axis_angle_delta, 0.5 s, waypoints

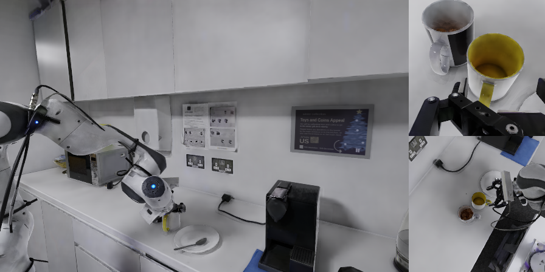R 510 -129 98, 62 45 -65, 60 -80 2, 88. Camera -105 -771 554, 80 58 -13, 58 -81 -2

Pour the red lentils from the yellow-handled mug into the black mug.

position: -2.8 -1.1 4.5; rotation: 0.90 0.43 0.10 1.5; gripper: 8.8
